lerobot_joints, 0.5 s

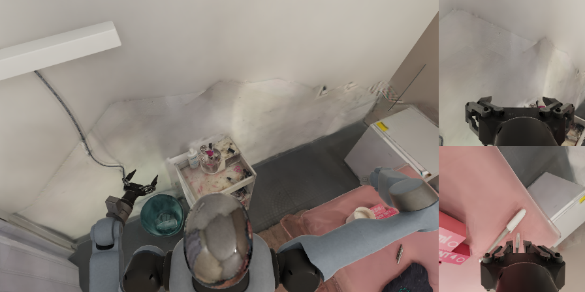R joints -99 -30 10 79 30 -20 -20, 369 -810 275, 17 -61 -78, 90 -23 37, 21. L joints 96 -63 -71 -135 -41 35 24, 418 317 427, 92 -28 -27, -28 -96 3, 103. Camera -101 -11 1398, 55 1 -83, -2 -100 -2
{"right_j1.pos": -98.6, "right_j2.pos": -30.0, "right_j3.pos": 9.7, "right_j4.pos": 79.1, "right_j5.pos": 29.9, "right_j6.pos": -19.9, "right_j7.pos": -19.5, "right_grip.pos": 20, "left_j1.pos": 96.3, "left_j2.pos": -62.9, "left_j3.pos": -71.0, "left_j4.pos": -135.3, "left_j5.pos": -40.6, "left_j6.pos": 35.4, "left_j7.pos": 24.1, "left_grip.pos": 100}

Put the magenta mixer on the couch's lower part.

{"right_j1.pos": -94.3, "right_j2.pos": -32.6, "right_j3.pos": 7.4, "right_j4.pos": 82.4, "right_j5.pos": 30.7, "right_j6.pos": -21.0, "right_j7.pos": -20.9, "right_grip.pos": 21, "left_j1.pos": 96.3, "left_j2.pos": -62.9, "left_j3.pos": -71.0, "left_j4.pos": -135.3, "left_j5.pos": -40.6, "left_j6.pos": 35.4, "left_j7.pos": 24.1, "left_grip.pos": 100}
